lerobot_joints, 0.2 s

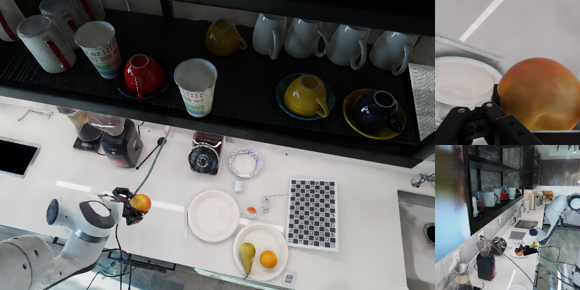R joints -8 7 2 -142 -81 160 114, 532 -60 179, 40 -36 -84, 69 72 2, 69. Camera 321 -417 1199, 46 13 -88, 25 -97 -1
{"j1.pos": -8.0, "j2.pos": 7.2, "j3.pos": 1.8, "j4.pos": -141.7, "j5.pos": -81.1, "j6.pos": 160.3, "j7.pos": 114.1, "grip.pos": 78}

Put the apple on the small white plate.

{"j1.pos": 3.0, "j2.pos": 9.3, "j3.pos": -1.9, "j4.pos": -141.4, "j5.pos": -82.4, "j6.pos": 159.6, "j7.pos": 119.1, "grip.pos": 32}
